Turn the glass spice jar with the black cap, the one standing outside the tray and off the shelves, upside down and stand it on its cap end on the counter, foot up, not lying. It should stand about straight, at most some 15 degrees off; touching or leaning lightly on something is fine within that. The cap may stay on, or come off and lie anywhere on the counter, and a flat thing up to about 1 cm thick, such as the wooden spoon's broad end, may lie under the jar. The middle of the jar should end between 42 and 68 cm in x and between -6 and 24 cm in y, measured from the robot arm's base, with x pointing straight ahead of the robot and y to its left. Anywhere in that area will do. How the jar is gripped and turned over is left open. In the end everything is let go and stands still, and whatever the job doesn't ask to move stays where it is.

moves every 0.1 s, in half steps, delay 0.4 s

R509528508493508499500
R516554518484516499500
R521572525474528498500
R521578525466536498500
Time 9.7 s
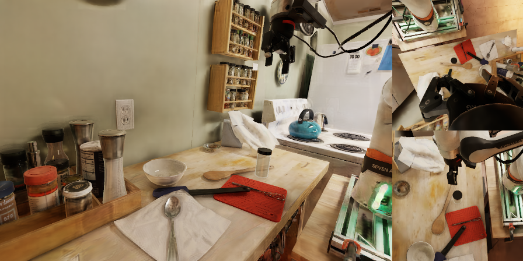C514 R568491413492597476416480450088e666424353

R518576525463542498500
R515574522460544498500
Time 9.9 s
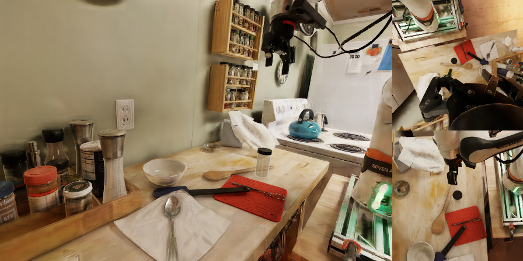C514 R569492413492596475415480451088e666424354

R513572521462544497500
R512570519462544497500
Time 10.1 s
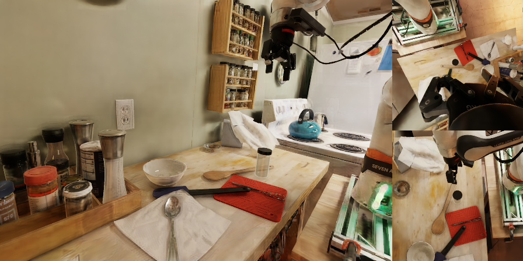C514 R571498415491595470413478457088e665423355

R511570521462544497500
R509570520462544497500
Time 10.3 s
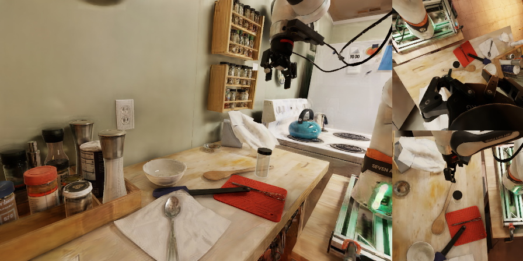C514 R573504417488592462409475468088e662422357

R509570520462544497500
R508572521460544496500
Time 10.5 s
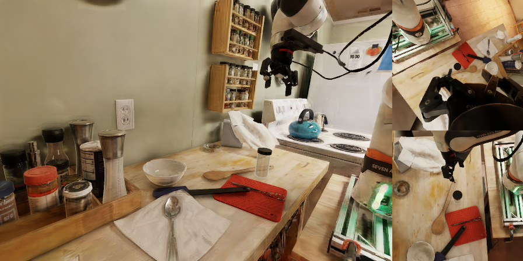C514 R574509418485588454406473479088e659421360

R506572520460544496500
R506572520460544496500
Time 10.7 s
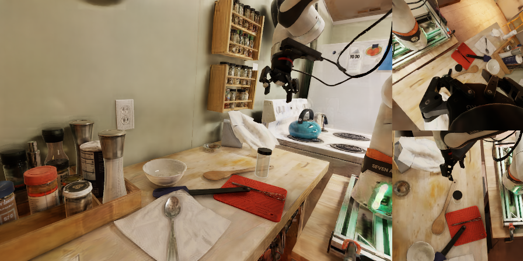C514 R576515420480583448404472491088e657420364

R506574520460544496500
R505574518460544496500
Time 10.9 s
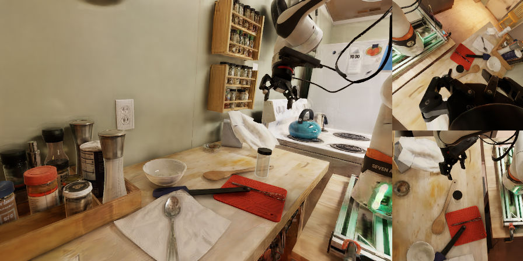C514 R577520421475578443404473504088e653419368

R503576517460544496500
R502576516460544496500
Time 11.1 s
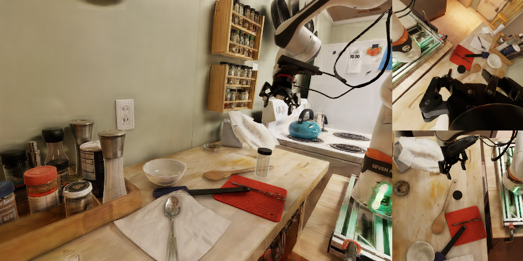C514 R578526422470573438405474516088e650418373

R500554514472530495500
R498552511474528498500
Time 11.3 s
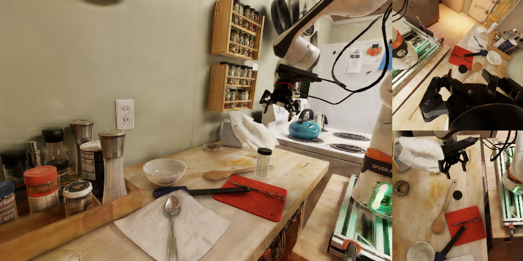C514 R578531423464567435407477528088e646418379

R493544510477526498500
R493542510479526499500
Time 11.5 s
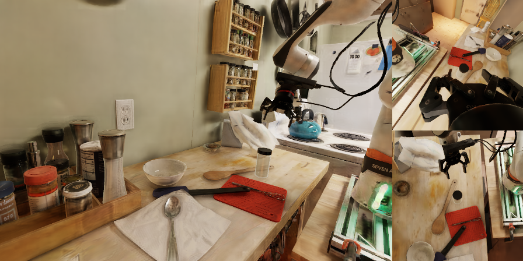C514 R579537423458561433410482540088e643418385

R496530510483520501500
R496526507486518500500
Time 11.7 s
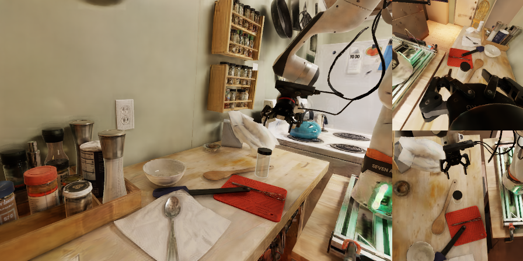C514 R579542424453556432414487549088e639419390

R495520506487516502500
R493516504489514503500
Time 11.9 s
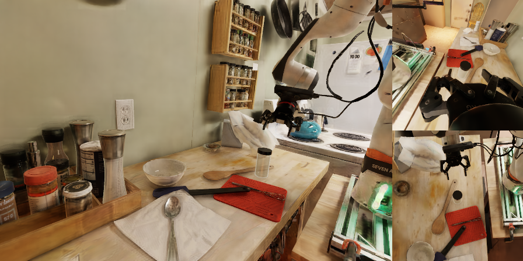C514 R579545424449552431417490554088e636420394

R493516504489514503500
R494514503489514503500
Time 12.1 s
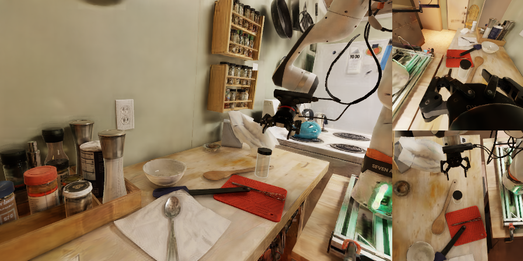C514 R579548424447550432419494559088e634421397

R493514502489514503500
R494512500489514503500
